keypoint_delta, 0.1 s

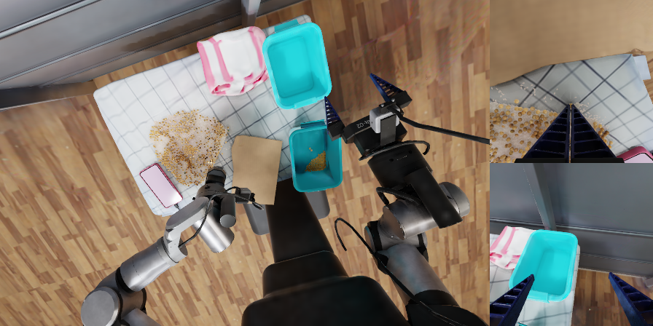R 233 594 -44, -37 58 72, 89 -1 46, 103. L -93 798 -331, 0 100 0, -24 0 -97, 4. Camera 811, 1 94 -34, 100 -1 0

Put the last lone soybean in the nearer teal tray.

L500498501501500504499500496
